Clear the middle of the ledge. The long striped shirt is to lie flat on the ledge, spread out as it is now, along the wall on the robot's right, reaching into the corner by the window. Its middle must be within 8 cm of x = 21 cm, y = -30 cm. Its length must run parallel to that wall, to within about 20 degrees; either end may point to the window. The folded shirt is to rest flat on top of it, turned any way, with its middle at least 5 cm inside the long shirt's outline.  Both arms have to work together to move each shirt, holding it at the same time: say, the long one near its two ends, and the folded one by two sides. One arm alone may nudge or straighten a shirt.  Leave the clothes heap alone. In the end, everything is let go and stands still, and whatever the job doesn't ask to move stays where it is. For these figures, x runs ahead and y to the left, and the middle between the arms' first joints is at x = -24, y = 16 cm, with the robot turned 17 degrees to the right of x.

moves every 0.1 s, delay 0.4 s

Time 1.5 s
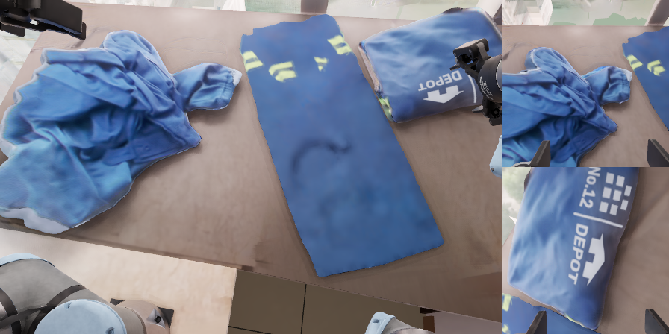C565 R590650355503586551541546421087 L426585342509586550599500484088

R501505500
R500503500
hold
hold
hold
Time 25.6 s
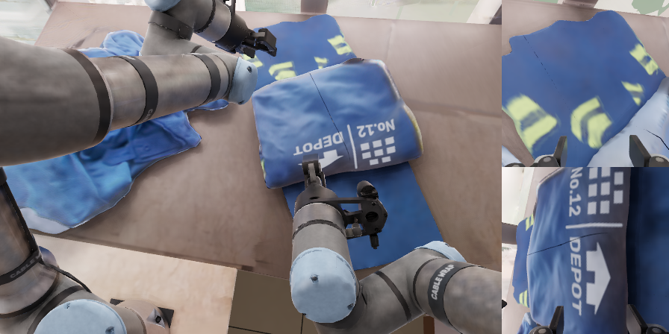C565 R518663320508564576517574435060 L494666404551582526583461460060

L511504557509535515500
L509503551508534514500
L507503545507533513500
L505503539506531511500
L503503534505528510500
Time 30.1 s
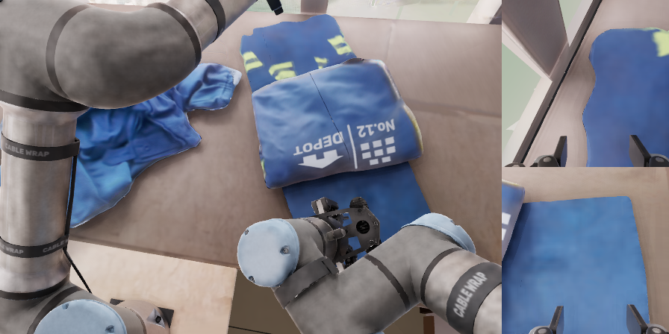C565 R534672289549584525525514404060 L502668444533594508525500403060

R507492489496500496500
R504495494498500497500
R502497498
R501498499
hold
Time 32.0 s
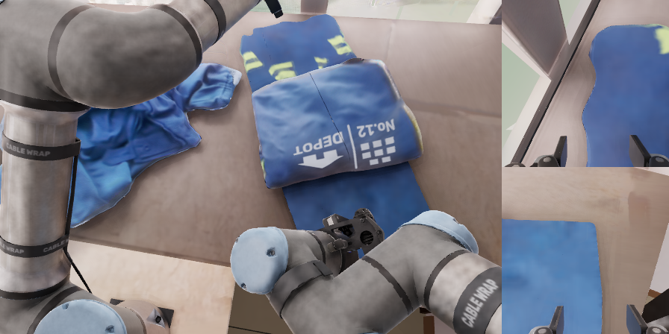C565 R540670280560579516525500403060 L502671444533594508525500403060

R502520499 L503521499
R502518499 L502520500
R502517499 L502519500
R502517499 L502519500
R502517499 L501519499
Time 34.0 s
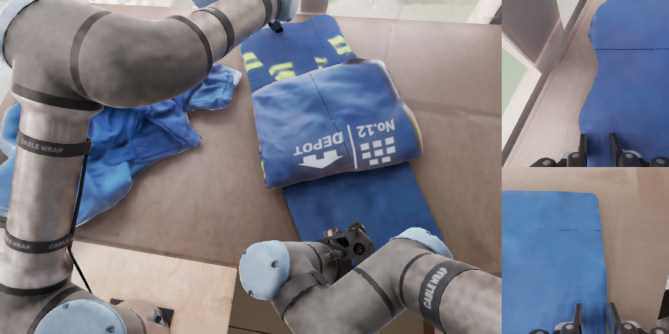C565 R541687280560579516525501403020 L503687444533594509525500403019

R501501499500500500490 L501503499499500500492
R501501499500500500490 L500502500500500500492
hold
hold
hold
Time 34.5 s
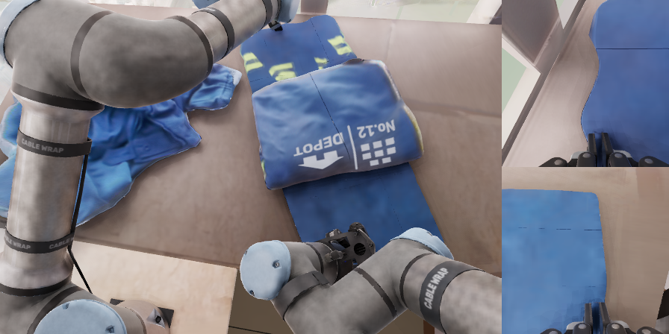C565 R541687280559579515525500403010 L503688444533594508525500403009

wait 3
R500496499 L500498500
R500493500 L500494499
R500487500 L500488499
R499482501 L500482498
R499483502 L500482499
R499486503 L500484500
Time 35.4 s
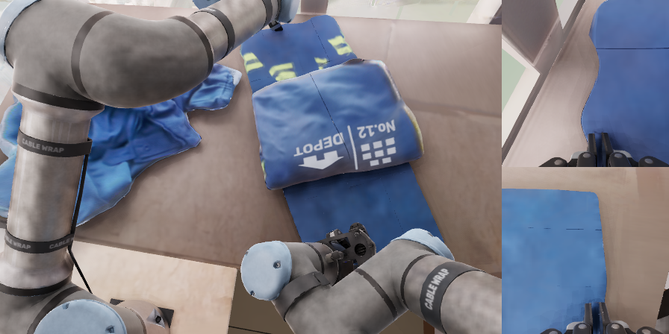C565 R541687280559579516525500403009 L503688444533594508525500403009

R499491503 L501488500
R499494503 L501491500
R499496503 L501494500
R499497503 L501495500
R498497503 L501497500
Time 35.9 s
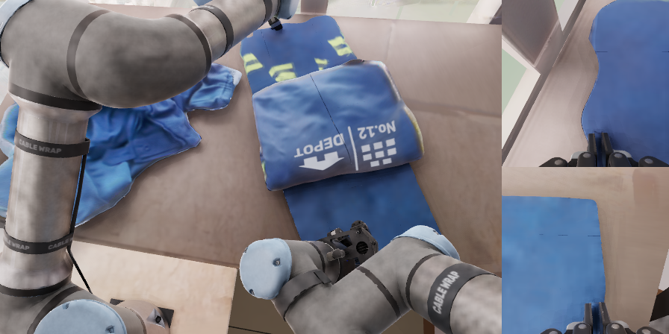C565 R541683279560579515525499403009 L503685443533594508525500403009

R499498503
R499498503
R499499502
R499499502
R499499502 L501502499
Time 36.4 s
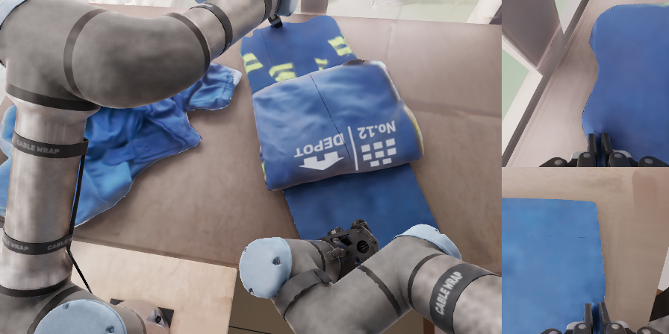C565 R541682279560579515525499403009 L503683444533594509525500403009

R499499502 L501502499
R499499502 L501502499
R499499502 L501502499
R499499502 L500502499
R499499502 L500503499
R499499502 L500503499
R501499501501501500491 L506503499500501499492
R503499500 L512503499501502499492
R505499498501502500490 L518503498502502499492
R507499497500503500491 L522503498502503498492
R508499496500503500491 L525504497502503498492
R509500496500503500491 L525505497503503498492
R509500496500503500491 L525505497503503498492
R509500496 L525505497503503498492
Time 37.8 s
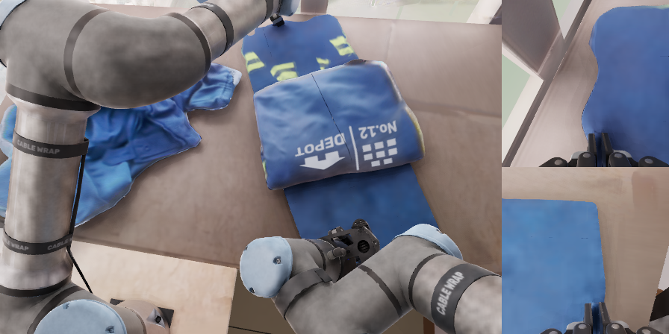C565 R542682279560579515524500403009 L505682444534594510524501403009

R509500495500503500491 L524506497503503499492
R509500495 L524507497502503499492
R509500495500503500491 L525507497502503499492
R508500496501503500491 L524506497502503499492
R508500496501503500491 L525505497503503498492
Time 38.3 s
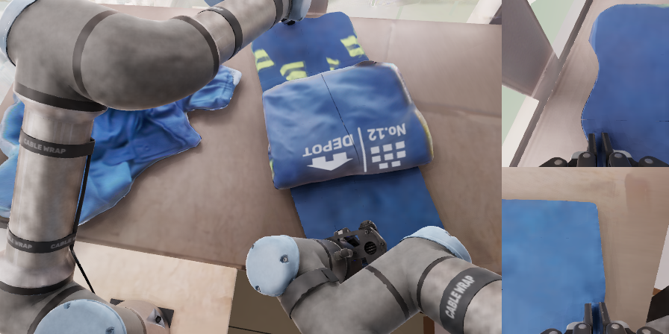C565 R544682278560579513521500402009 L512681443536593512521504402009

R508500496501503500491 L525505497503503498492
R509500496500503500491 L525505497503503498492
R509500496 L524506497502503498492
R509500496500503499491 L524506497502503498492
R509500496 L525506497502503498492
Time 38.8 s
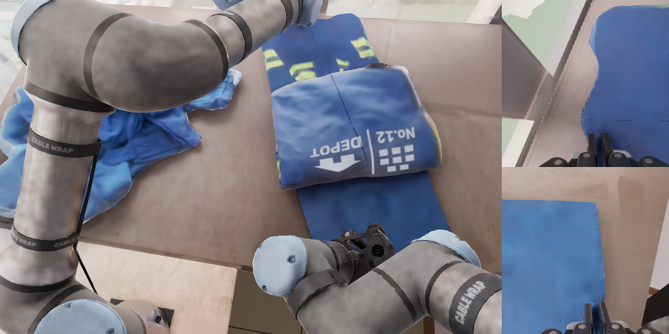C565 R547682277560579511518500402009 L519682443538592514518507402009

R509500496500503499491 L526505497503503498492
R509500496 L525505497503503498492
R509500496500503500491 L525505497503503498492
R509500496 L525505497503503498492
R509500496501503500491 L525505497503503498492
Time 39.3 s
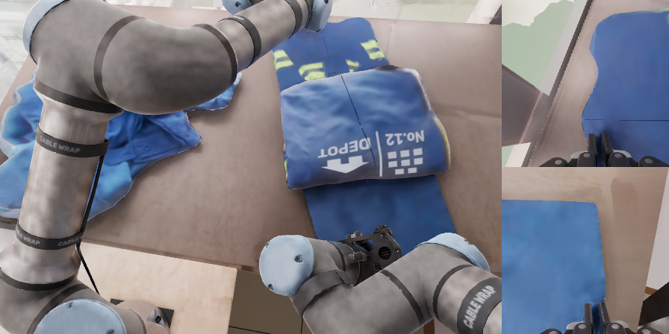C565 R549682275561579509516499401009 L526682442540590515516510402009

R509500496 L524505497503503498492
R508501496500503500491 L524505497503504498492
R509501497500503500491 L524505497503504498492
R509500497500503500491 L525505497503504498492
R509500496 L524505497502503498492
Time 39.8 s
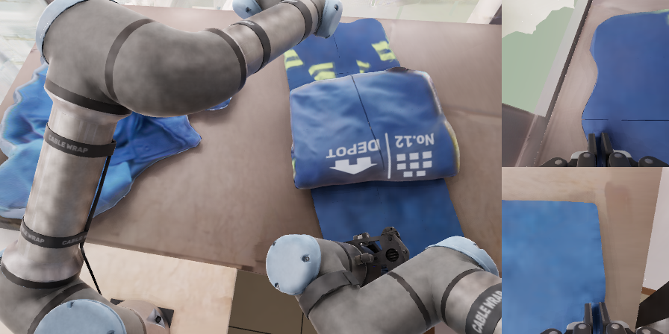C565 R552682274561579508513500401009 L534682441542589517513513402009

R509500496500503500491 L525505497502503498492
R509500496 L525505497502503498492
R509501496500503500491 L525504497503503498492
R508501496 L524504497503503498492
R508501496500503500491 L524504497503504498492
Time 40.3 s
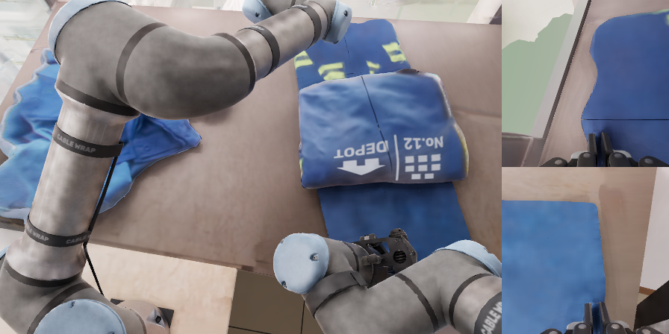C565 R554682273561579506510500400009 L541682441545587519510516402009

R508501496 L524505497503504498492
R509500496500503500491 L525505497503504498492
R509500496 L524505497503503498492
R509500496500503499491 L524505497503503498492
R509501496 L524505497503503498492
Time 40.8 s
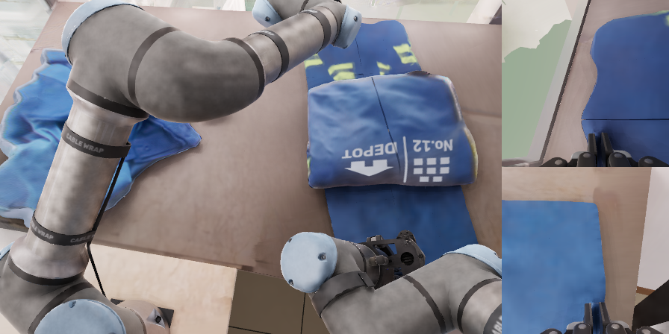C565 R556682272561579504507500400009 L548682440547586520507519402009

R509501496500503499491 L525505497503503498492
R509501496 L524505497502504498492
R509500497500503500491 L524504497502504498492
R509500497 L524504497502504498492
R509500497500503500491 L524504497503504498492
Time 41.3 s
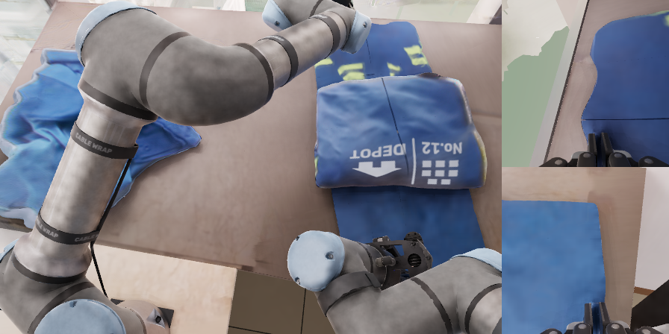C565 R559682271561579503504500400009 L555682439550584521504522402009

R509501496 L524505497503503498492
R509501496500503500491 L524505497503503498492
R509501496 L524505497503503498492
R509501497500503500491 L524505497503503498492
R509500497 L523505497503503498492
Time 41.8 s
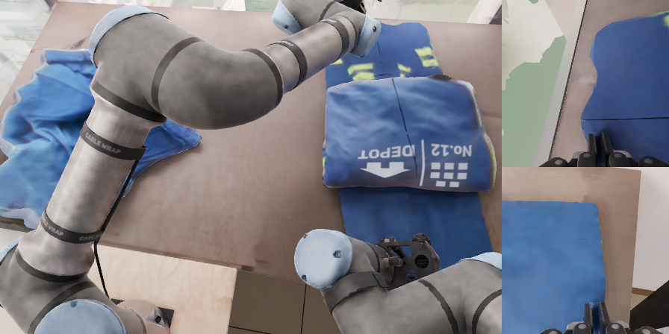C565 R561682271561579501502500400009 L563682438552583521501524403009

R509500497500503500491 L523505497503504498492
R509500497 L524505497503504497492
R509501497500503499491 L524505497503504497492
R508501497 L524504497502504497492
R509501497500503499491 L524504497502504498492
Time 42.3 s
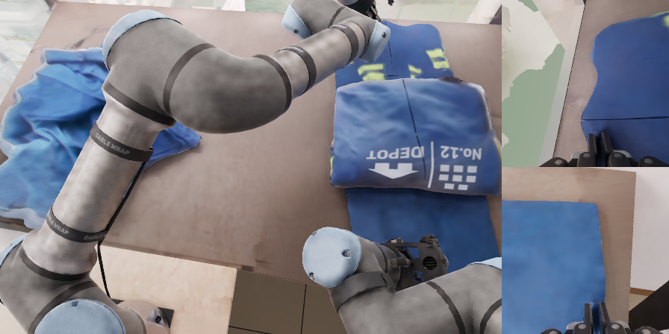C565 R564682270561579499499500400009 L570682437555581522499527404009

R509501496 L524505497502503498492
R509501496500503500491 L524505497503503498492
R509501496 L523505497503503498492
R509501497500503500491 L523505497503504498492
R509501497 L523505497503504498492
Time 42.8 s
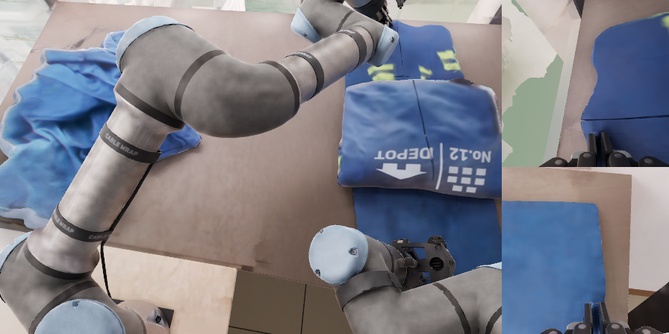C565 R566682269561579497496500400009 L577682436558578522496530405009

R509501497500503500491 L524505497503504497492
R509501497 L523505497503504497492
R509501497500503500491 L523505497502503497492
R509501497 L523505496502503498492
R509501497500503500491 L523505496502503498492
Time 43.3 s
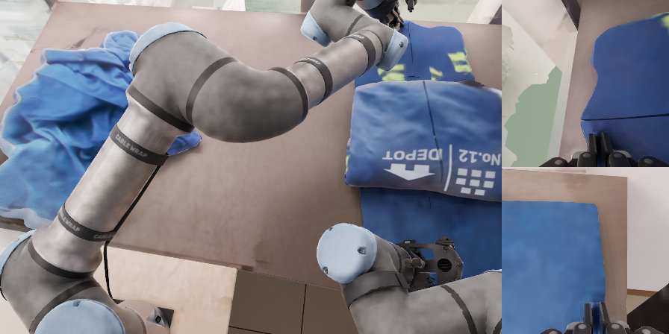C565 R569682268561579496493500400009 L584682435560577522493533406009

R508501497 L523505497502503498492
R507501497 L518505497502503498492
R506502497 L516506498502503498492
R506502497499502499491 L514506498502503499492
R506502497 L514506498502503499492
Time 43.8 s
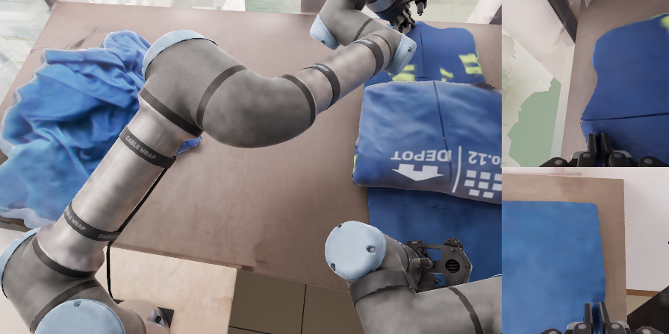C565 R571682268561579494490500400009 L591682434563574522491535407009

R505502498 L514506498502502499492
R505503497 L513507498501502499492
R505503498500502500491 L512507499501502499492
R505503498 L511507499
R504502498 L508506499
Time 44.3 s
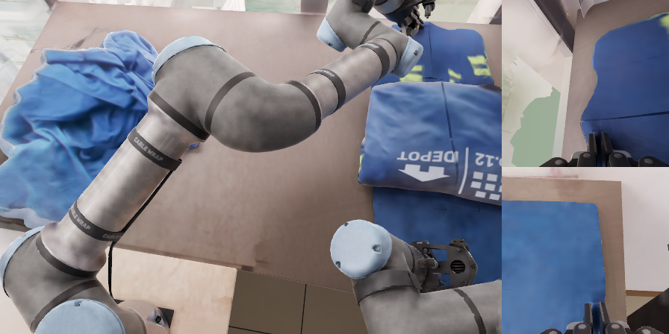C565 R573682267561579493488500401009 L597682433565573522489537408009

R503503498 L507507500501501499492
R502504498 L505508500
R502505498 L505509500
R502505498 L505509500
R502505497 L504509500501501499492
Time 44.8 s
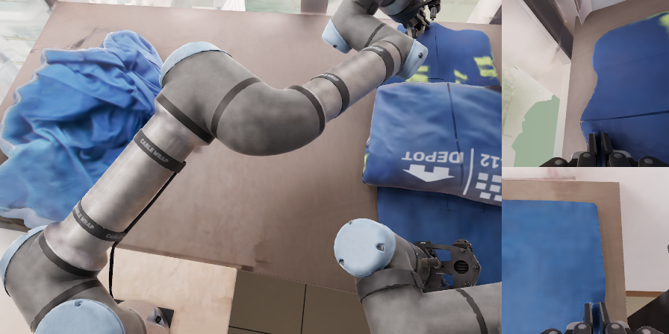C565 R575682267561579492487500401009 L600683433566572521488539409009

R502505497 L504509500
R502505497 L503509500
R502505497 L503509500
R501504498 L503509500
R501504498499501500491 L502509500
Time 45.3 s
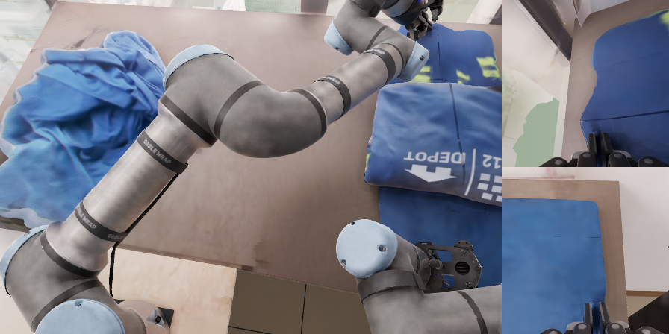C565 R575683267561579492486501401009 L602683433567571522488539409009

R501504498 L502509500
R501504497 L502509500
R501504497 L502509501500501500492
R501504497 L502509501
R501504497 L502510501
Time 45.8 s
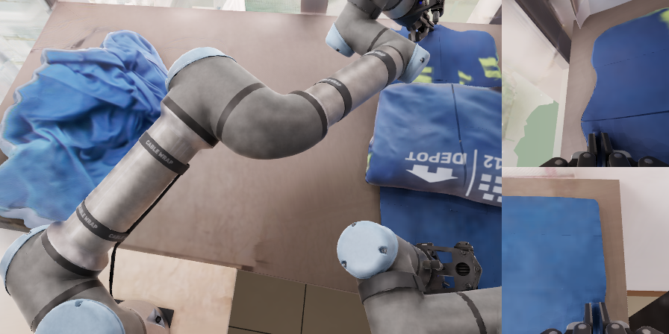C565 R575684267561579492486501401009 L603684432568570522487540409009

R501505497 L501510501
R501504497 L501510501
R501504497 L500509501
R501503497 L499508501
R501503497 L498508501
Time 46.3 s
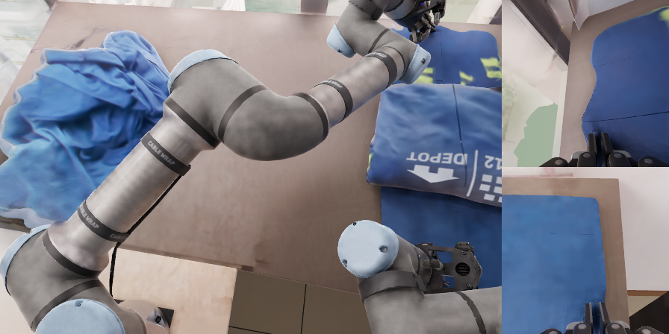C565 R576685267561579492485501401009 L604685432568570521487540409009

R501502497 L498508501
R500502497 L498508501
R500502497 L498508501
R500502497 L498508501
R500502497 L498507501
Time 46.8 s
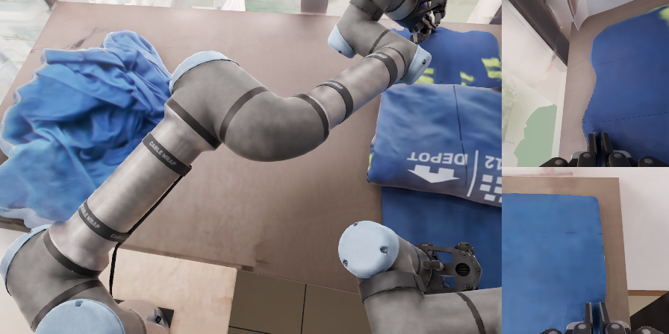C565 R576686267561579492485501401009 L605685432568570521486540409009

R500502497 L498507501
R500502497 L498507501
R500502497 L498507501
R500501497 L498507501
R500501497 L498507501
R500501497499500499517 L498507501500500500518
R500501497499500499517 L498507502500500500518
R500502498499500499517 L497507502500500500518
R500502498499500500517 L497507502500500500518
R500501499500500500509 L497509501500500501509
L497510500
L498510500
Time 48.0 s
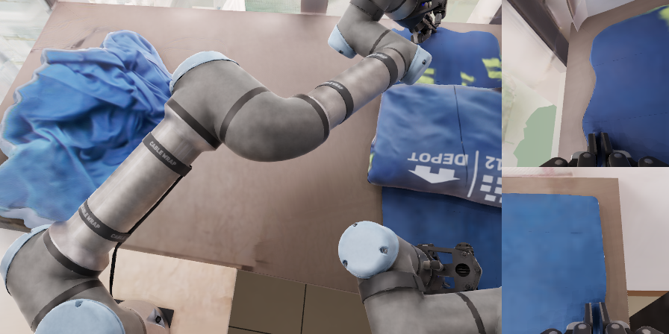C565 R576686266561579491485500401013 L605685432569570521486540410013

L498510500
L498509500
L498509500
L498509500
L498509500
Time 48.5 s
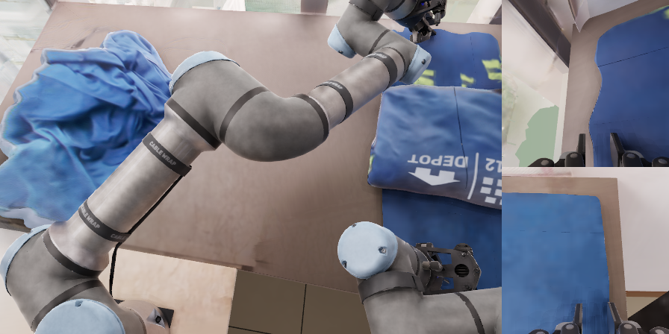C565 R576686266561579491485500401026 L605685432569569521486541410026

R500494500 L497503499
R500488500 L496497498
R500483500 L496492498
R500481501 L496489497
R500480501500500500510 L496484497500500500510
R500479501500500500510 L496480496500500500510
R500477501500500500510 L496477496500500500510
R500479501500500500510 L496479496500500500510
R500479501500500500518 L496479495500500500517
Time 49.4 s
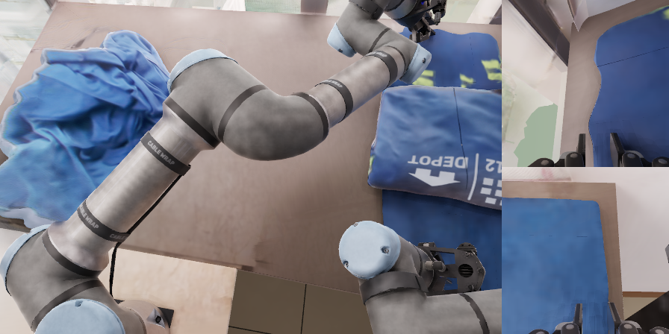C565 R576683266561579491485500401026 L604684432568570521486540410026

R500479501500500500516 L495479493500500500516
R500478501500500500516 L494478492500500500516
R500480501500500500516 L495480493500500500516
R500480501500500500522 L494480493500500500521
R500480501500500500518 L494480493501500500518
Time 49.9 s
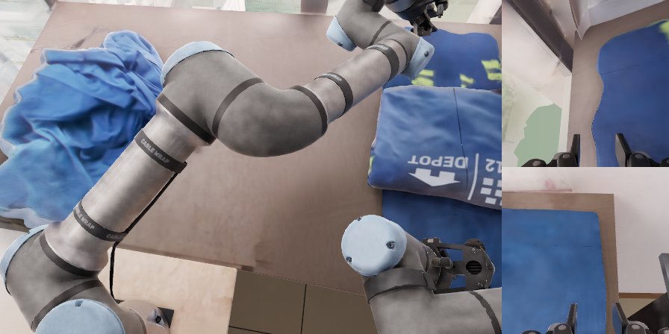C565 R576677266561579491485500401036 L603678431568570521486540410036

R500479501500500500518 L494479492501500500518
R500481501500501500518 L494481492501500499518
R500480501500501500524 L494480492500500499522
R500480501500501500518 L493480492500500499518
R500479501500500500518 L493479491500500500518
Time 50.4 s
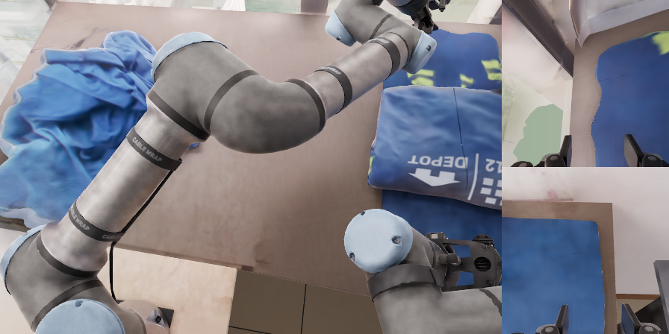C565 R576671266561579491486500401058 L602672428568571521486540409059

R500481500500500500518 L494480492500500500518
R500486500500500500506 L496485494500500500505
R500490500 L497490496
R500494501 L498495498
R500497501 L499497499
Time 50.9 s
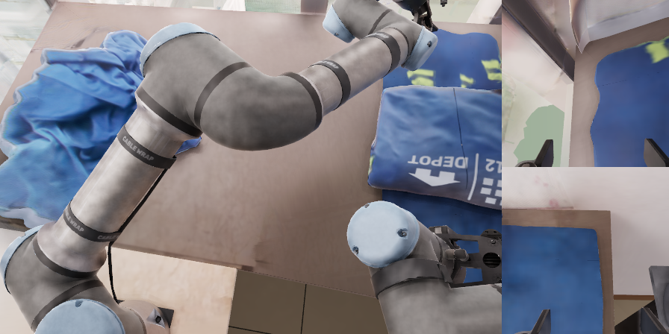C565 R576665266561579491485500401084 L600666426568570521486540410085

R500498501
hold
hold
hold
hold
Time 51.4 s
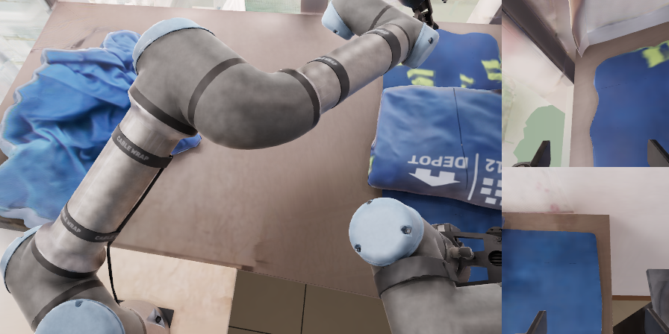C565 R576662266561579491485500401087 L599663424568570521486540409088

hold
hold
hold
hold
hold
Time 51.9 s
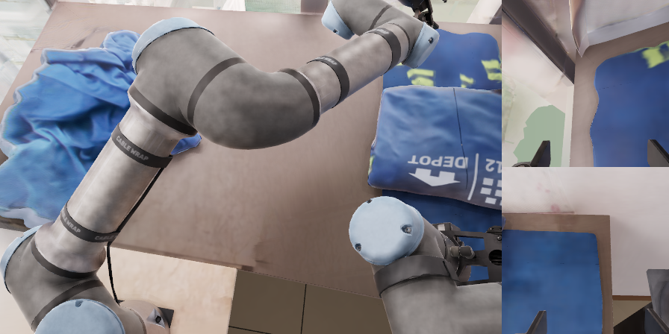C565 R576662266561579491485500401087 L599663424568570521486540409088

hold
hold
hold
hold
hold
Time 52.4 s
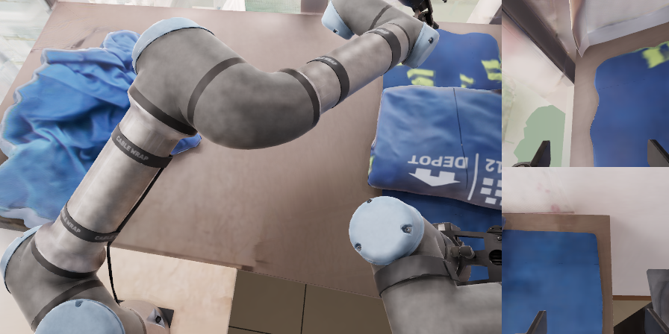C565 R576662266561579491485500401087 L599663424568570521486540410088

hold
hold
hold
hold
hold
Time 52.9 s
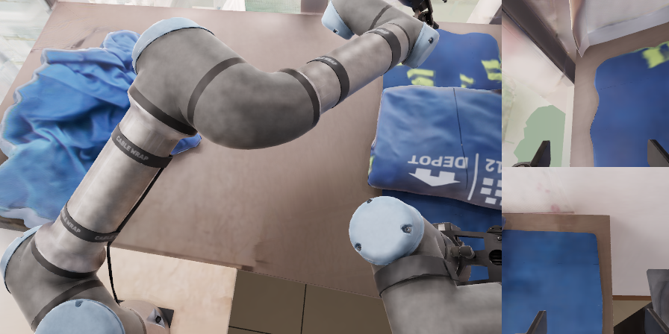C565 R576662266561579491485500401087 L599663424568570521486540410088

done
